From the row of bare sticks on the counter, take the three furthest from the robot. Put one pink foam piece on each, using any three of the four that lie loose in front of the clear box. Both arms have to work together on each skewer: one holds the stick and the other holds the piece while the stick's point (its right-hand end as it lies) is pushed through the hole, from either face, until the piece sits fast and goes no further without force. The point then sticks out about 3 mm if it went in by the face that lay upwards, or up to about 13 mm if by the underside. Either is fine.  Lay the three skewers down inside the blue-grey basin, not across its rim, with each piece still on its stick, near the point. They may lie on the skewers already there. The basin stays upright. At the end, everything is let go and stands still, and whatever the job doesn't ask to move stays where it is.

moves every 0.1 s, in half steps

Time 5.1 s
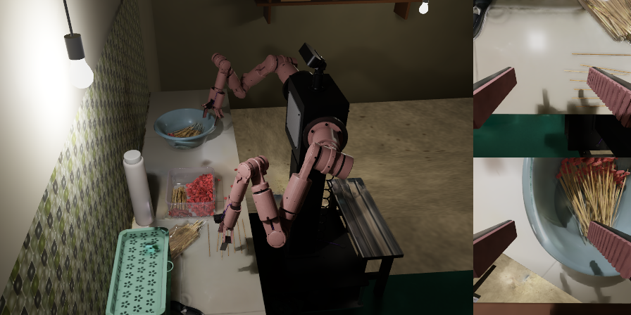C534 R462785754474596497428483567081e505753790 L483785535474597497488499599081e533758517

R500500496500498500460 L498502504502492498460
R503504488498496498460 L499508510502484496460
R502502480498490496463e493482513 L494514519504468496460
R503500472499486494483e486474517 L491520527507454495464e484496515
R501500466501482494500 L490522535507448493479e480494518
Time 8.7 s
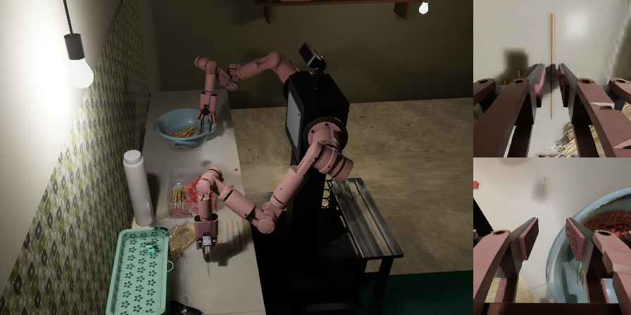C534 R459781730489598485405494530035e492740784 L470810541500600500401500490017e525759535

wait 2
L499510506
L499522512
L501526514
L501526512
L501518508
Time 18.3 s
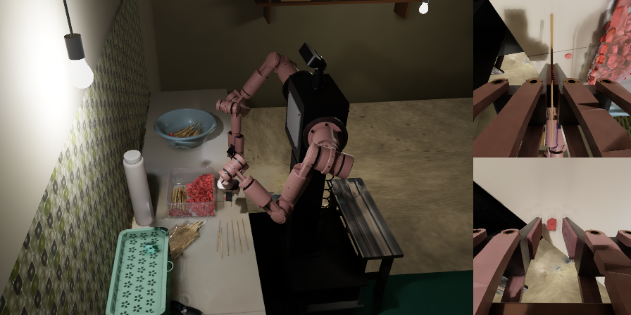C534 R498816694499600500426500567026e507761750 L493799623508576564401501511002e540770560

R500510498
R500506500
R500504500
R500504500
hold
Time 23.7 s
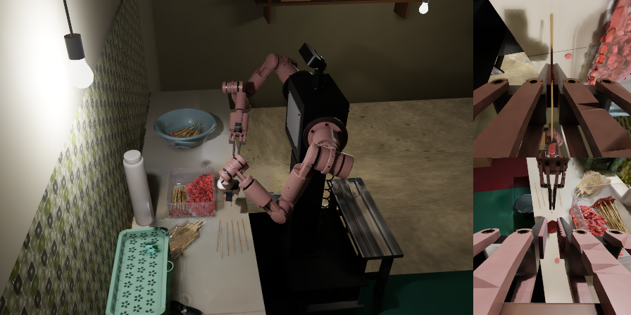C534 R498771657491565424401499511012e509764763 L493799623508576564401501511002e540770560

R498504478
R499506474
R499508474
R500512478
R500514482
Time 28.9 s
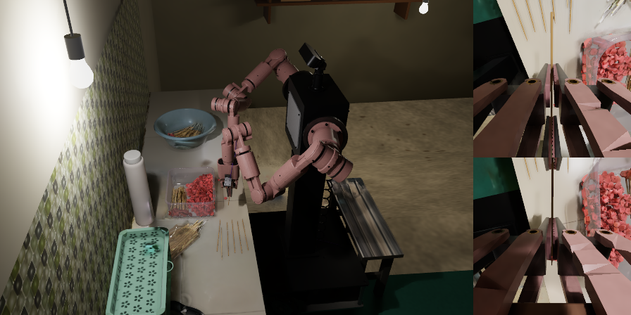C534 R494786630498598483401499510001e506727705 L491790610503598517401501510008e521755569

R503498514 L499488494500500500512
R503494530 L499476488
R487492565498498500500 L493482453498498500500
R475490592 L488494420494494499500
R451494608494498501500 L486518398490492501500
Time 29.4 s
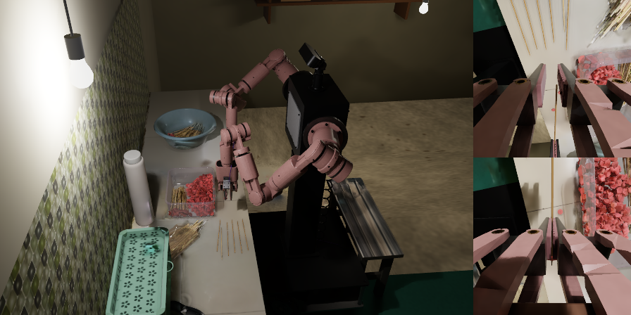C534 R491783646498598481400500509001e500734716 L489787598502599514400501507015e520754563

R434494612490494501500 L483536386488490501500
R424496617492494501500 L484542380488488501500
R424496615492494501500 L486542380488488501500
R426494613490494501500 L488544384488490499500e516510399
R426494615492496499500 L487544386488490499500e518504397
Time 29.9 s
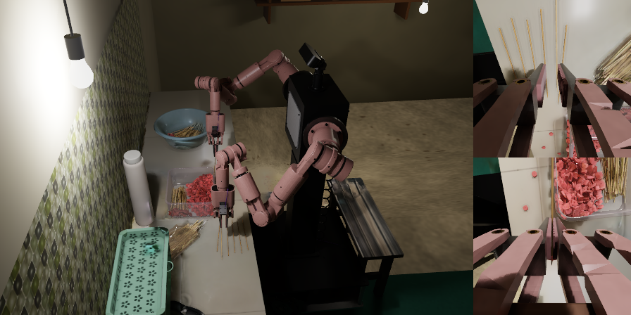C534 R472781676500596471400500501001e490740747 L485798567501600503400501497015e523759542

R428494613492496499500 L491550413492492499500
R426494615490496501500 L494556439494496499500
R426494617490496501500 L500548464
R426494617492496499500 L502534480
R426494617492494499500 L501518490e508500477
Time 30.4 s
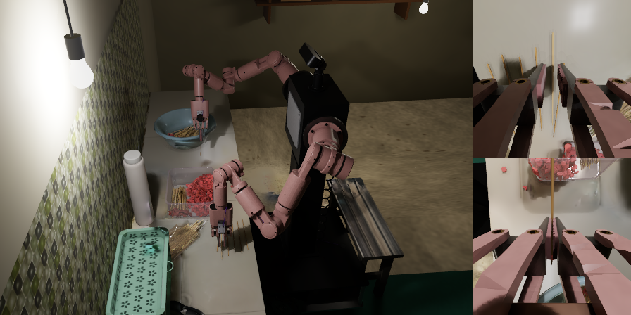C534 R453779707502593463400500494001e488738773 L484809555501600500400501494015e529762530

R430494614492494499500 L502504498e502496482
R432494616492496499500
R436496618492498499500
R445500621
R455502624498500500500
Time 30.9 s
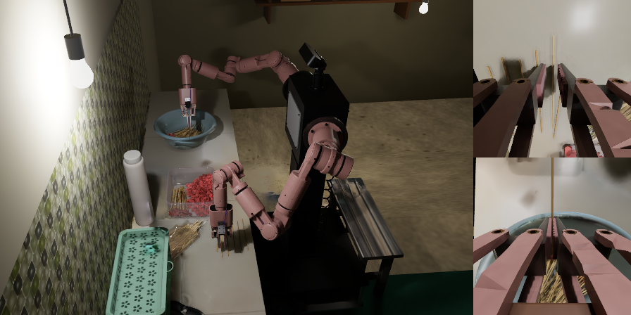C534 R437779739504590457401500489001e489729788 L484810555501600500400501494015e529761528

R461504625
R467506629
R471516624
R470524622 Le499496488
R479556590 Le499494486
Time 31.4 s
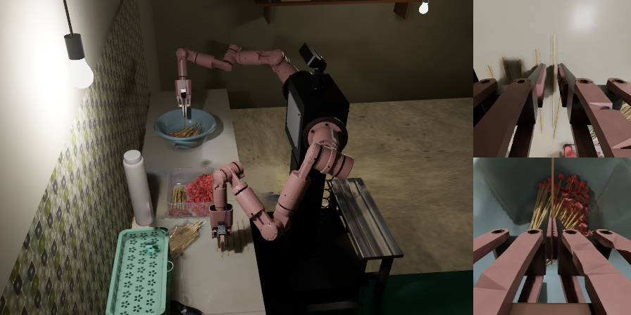C534 R427785773503590457401499489001e486715792 L484810555501600500400501494015e529761527

R489584551
R496590522500502504500
R498548502496500498500
R502552504500500500500
R496538500
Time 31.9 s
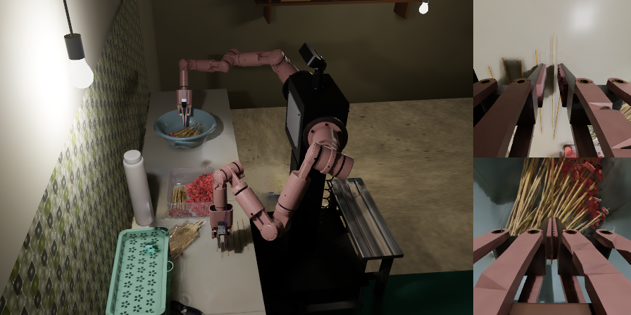C534 R426803778501591458400497491001e484714789 L484810555501600500400501494015e529760527

R504512500
hold
hold
hold
hold
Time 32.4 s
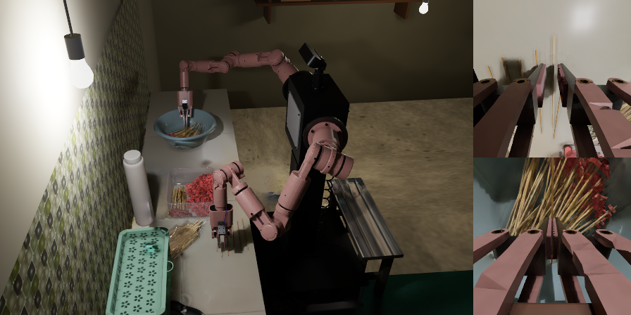C534 R427804778501591458400497491001e484715788 L484810555501600500400501494015e529760526

hold
hold
hold
hold
hold
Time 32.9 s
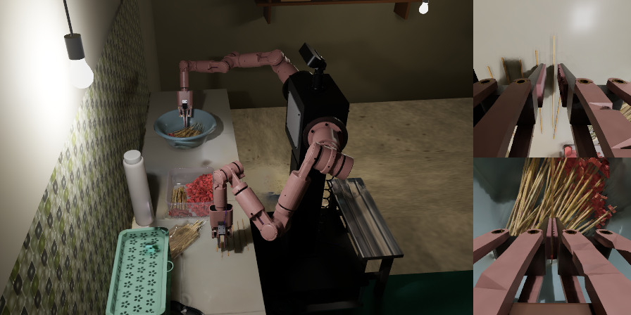C534 R427803778501591457400497491001e484716788 L484810555501600500400501494015e529760526

R498508500498500504500
R498518500497498508500
R498520500497498510500
R500520500499500512500
R504512502501500506500e542584526
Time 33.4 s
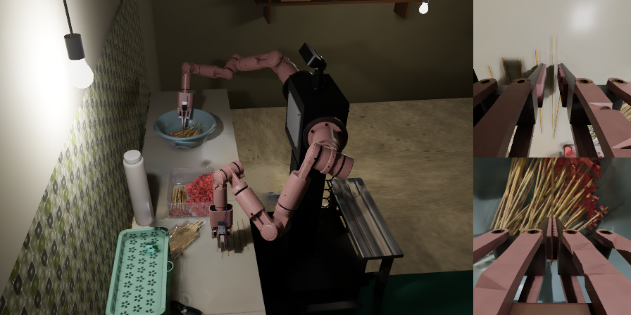C534 R425807778495589455401489490001e488726792 L484810555501600500400501494015e529760526

R514514503
hold
hold
hold
hold
R500500500500500500526 L499512490
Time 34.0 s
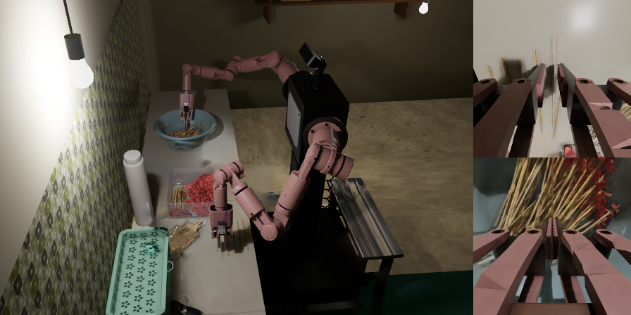C534 R426808778495590456401490489004e490728792 L484810555501600500400501494015e529760526

R500500500500500500526 L496522481
R501488506500500500519 L498526480
R501476512 L500526482
R503446512 L501520488502500500500
R505420511e512494525 L501514494
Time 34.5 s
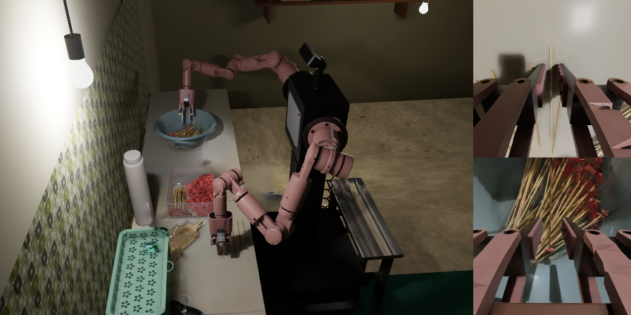C534 R427799780496589455401490489025e491728794 L483816551501600501400501495015e532761523

R511410475 L502510496
R520408440502502500500 L502506498
R540440420508506499500 L500504500500502500492
R557472409510510497500 L500502500500502500492
R566490404513510495500 L500502500500500500495
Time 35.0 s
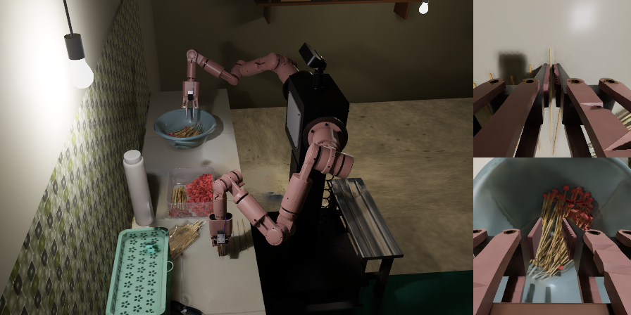C534 R437782761495592461400493496025e495738794 L483817551500600501400500495005e533762522

R566494402515512495500
R568498400513512493500
R568498400513512493500
R561496410513510495500 L500502500
R554496419510508497500e490506461
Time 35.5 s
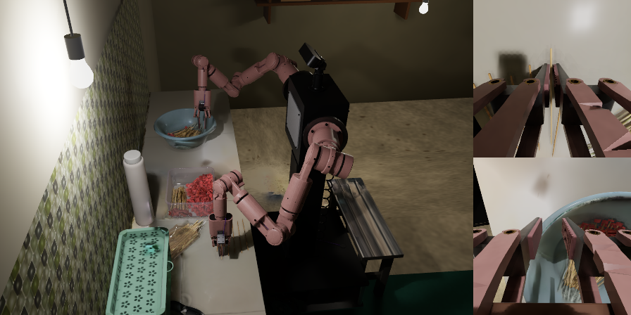C534 R455782736497596473400499508025e495747780 L483817551500600501400500495005e533762522

R536498443506506499500e493496485 L500502500500500500495
R521498470504502498500 L500502500500500500495
R511500487 L504504498498500500504
R502500496 L502498500500500500505
hold
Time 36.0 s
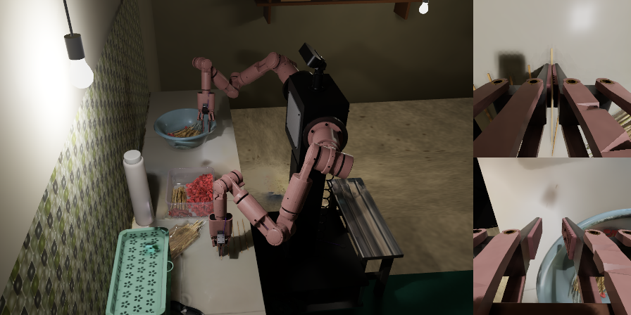C534 R460781729498597475401500510025e494747777 L483817551500600501400500495002e533762522

hold
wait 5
R505500492 L500492500
R510502485 L500482500
R524504466502500500500 L505464511500502500500
R535506449e498500484 L510448523502504500500
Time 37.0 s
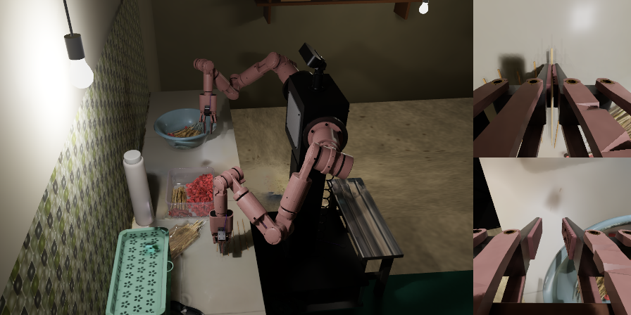C534 R463782724498597476401500511025e494748773 L484812552501600501400501496002e531761524

R547508432502498500500e496500476 L519452548508508501500
R554510425504498500500 L529462567510510501500
R557508417504498500500 L527474575510510501500
R559508414 L520480580510510499500
R561508414502498500500e498496439 L511490586506506499496
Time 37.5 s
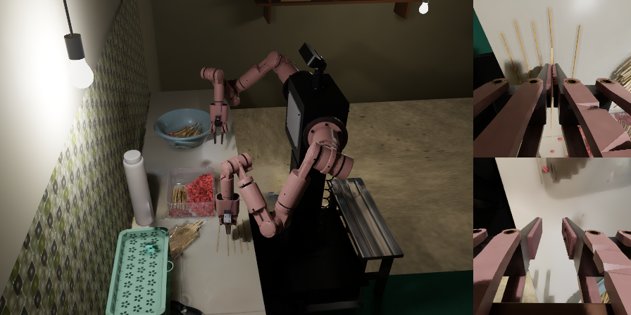C534 R478785703498598480401500511025e495750759 L490804571501600509400501503002e528762534

R561508416504498498500e496490443 L503498589504504500500
R555510415 L501502593504506500500
R555512413502498500500 L497504590
R544516408 L497506590502502500500
R532520405 L497506590504504500509
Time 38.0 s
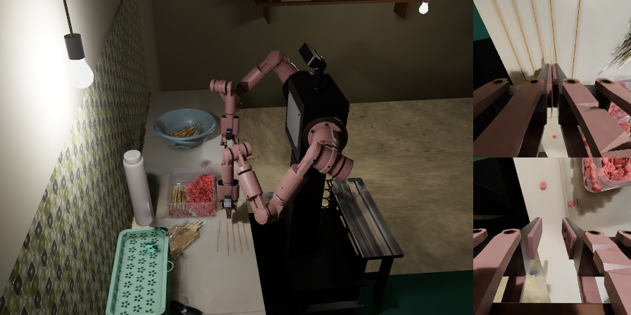C534 R491789680498598482401500511025e497750741 L490805595502599512400501507001e524761549

R524526404e513486435 L497504592
R516530405e514482439 L497504588502504500500e506496581
R509534412 L498504578e512498576
R508538422 L500504574504502498500
R505544446 L499504550
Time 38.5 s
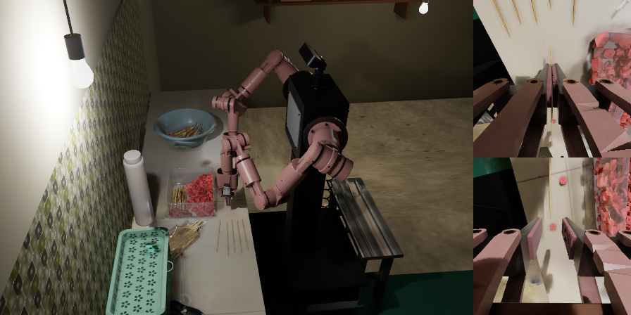C534 R494798656498598482401500511025e502748727 L489807616502599514400501510001e525759565

R504548464 L499500530
R500536478 L501500512e510502521
R501524488 Le512504517
R501512494
hold
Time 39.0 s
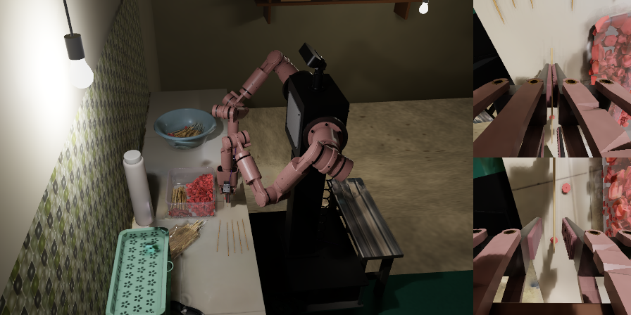C534 R494805652498598482401500511025e505749724 L489806619502599515400500510001e526759569

hold
hold
R498500502502500500475 L500500500500502500490
R496500502502500500475
R496500500500500500486
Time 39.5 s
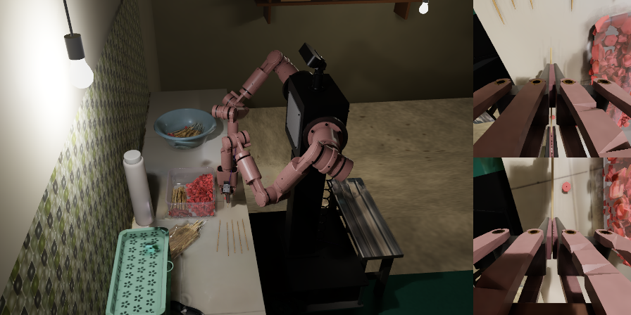C534 R493806652498598483401500511001e505749724 L489806619502599515401500510000e526759569

hold
L500500502500500500516
L498500502500500500516
L502504520500500500514
L506506543
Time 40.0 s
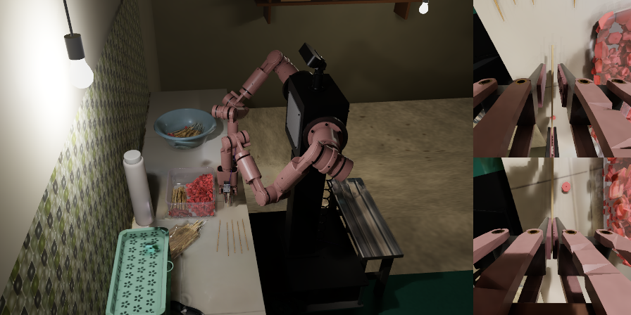C534 R493806652498598483401500511001e505749724 L490807621502599514401501510015e526758571

L506500545
L504496543
L502498524500500500485
L499500506500500500485
R500500500500500500526 L500500500500500500493
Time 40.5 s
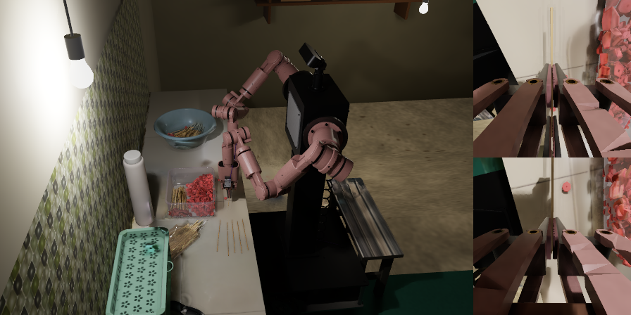C534 R493806652498598483401500510004e505749724 L490807628502599515400501510002e526756575

R500500500500500500526
R500500504502494500520 L499500488
R499500506504488500500 L498500476
R499502514508474501500 L499502448
R498502518512462503500 L500502424
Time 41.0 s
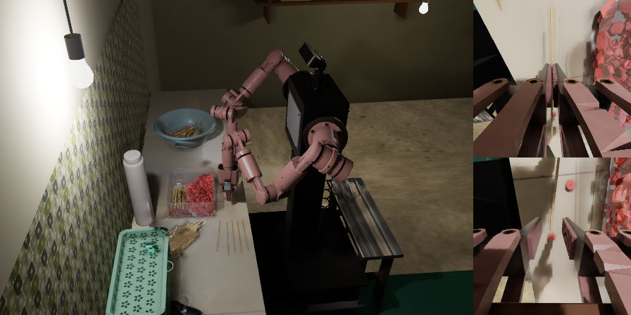C534 R493806654500599487400499495026e503746723 L490807620502599515401500510002e526759571

R496502524514456503500 L499502413
R495502526516450504500 L499502415e517524455
R493504527514454503500 L500502442e515518471
R493508531512460503500 L501500466
R495512528506478501500 L500500484
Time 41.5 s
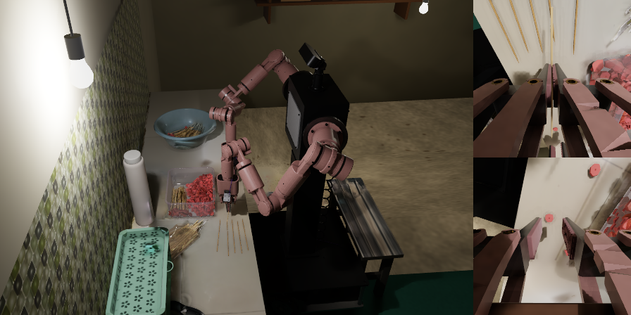C534 R492807661500600499410499456026e500741723 L490807604502599514401500510002e528763561

R496514524
R499508514
R500502504
hold
hold
R505514494500502500500
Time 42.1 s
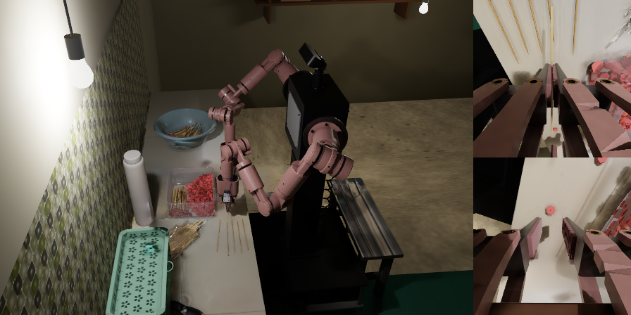C534 R491809664500600499411500455026e499742725 L490807604502599514401500510002e528763561

R509526487500506500500
R514528485
R511526487500504500500
R507522493
R504516496
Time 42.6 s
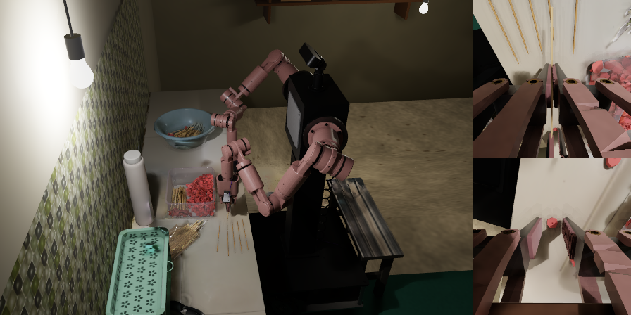C534 R493815661500600499409499459026e502745723 L490807604502599514401500510002e528763561

R502510498
R500506500
R500506502
hold
R500502500500502500484
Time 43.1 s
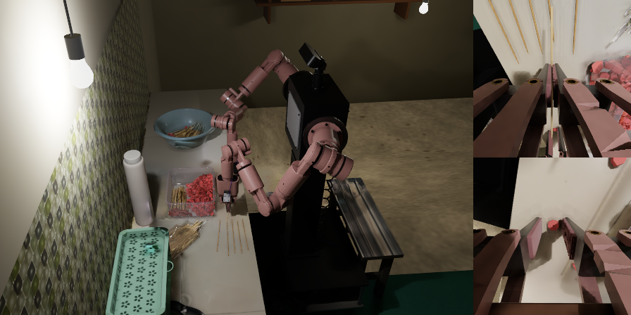C534 R494817661500600499409500459024e502745723 L490807604502599514401500510002e528763561

R500502500500502500484
R500500500500500500489
hold
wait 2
R500486500498502500500 L502498504504500500499
R500472498494504499507 L503496508508500501499
